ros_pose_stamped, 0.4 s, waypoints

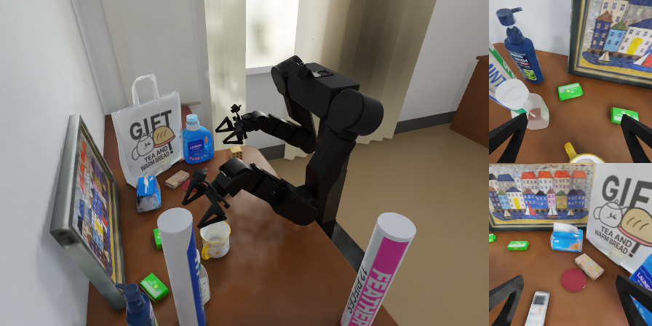R 416 -196 229, 97 0 -26, -1 -100 -1, 99. L 637 215 240, 84 13 -53, 18 -98 5, 99. Base. Camera 733 832 826, -31 -76 -56, -93 38 0
right_pose: {position: {x: 0.4160, y: -0.1955, z: 0.2294}, orientation: {x: -0.794, y: 0.004, z: -0.607, w: 0.001}}
right_gripper: {position: 0.0991}
left_pose: {position: {x: 0.6369, y: 0.2151, z: 0.2399}, orientation: {x: -0.871, y: -0.092, z: -0.483, w: 0.024}}
left_gripper: {position: 0.0992}
base: {forward: 0.0000, left: 0.0000, turn_left: 0.000}

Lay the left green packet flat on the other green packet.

right_pose: {position: {x: 0.4158, y: -0.1956, z: 0.2287}, orientation: {x: -0.794, y: 0.004, z: -0.607, w: 0.001}}
left_pose: {position: {x: 0.7346, y: 0.2263, z: 0.2208}, orientation: {x: -0.914, y: -0.180, z: -0.362, w: 0.043}}
base: {forward: -0.0011, left: 0.0001, turn_left: -0.001}
